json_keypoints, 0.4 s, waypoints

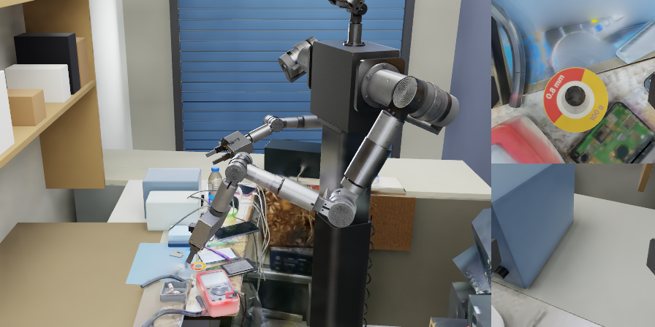R 369 -418 153, 93 1 -37, 2 -100 2, 80. L 606 188 84, 33 -27 -91, -64 -77 -1, 80. Camera 990 1676 927, -32 -88 -34, -94 34 0
{"right": {"points": [257.7, -419.2, 197.0, 368.5, -368.5, 151.9, 370.2, -468.4, 154.4]}, "left": {"points": [566.0, 219.9, 193.0, 573.7, 149.7, 83.9, 637.7, 226.4, 84.8]}}

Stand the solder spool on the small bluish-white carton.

{"right": {"points": [258.6, -419.2, 198.8, 369.5, -368.5, 153.9, 371.1, -468.4, 156.3]}, "left": {"points": [561.0, 218.3, 144.7, 573.3, 152.9, 36.1, 628.3, 219.0, 36.5]}}
